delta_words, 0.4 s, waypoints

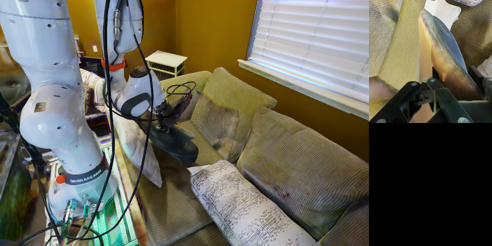R -55 522 668, 26 92 31, -55 40 -74, 44. Camera 919, 0 59 81, 100 0 0

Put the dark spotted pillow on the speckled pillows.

R right 19 up 64 away 46 tipnear 4 cw 1 tipleft 5 close 39
